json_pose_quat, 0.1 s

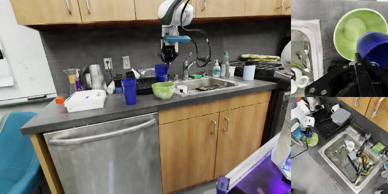R 616 -5 333, 10 5 -99, 26 96 7, 5. Camera -64 558 434, 82 -47 -31, -52 -85 -8
{"arm": {"position": [0.616, -0.005, 0.333], "rotation": [0.044, 0.133, 0.990, 0.030], "gripper": 0.005}}

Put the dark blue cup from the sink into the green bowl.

{"arm": {"position": [0.614, -0.009, 0.331], "rotation": [0.053, 0.140, 0.989, 0.014], "gripper": 0.000}}
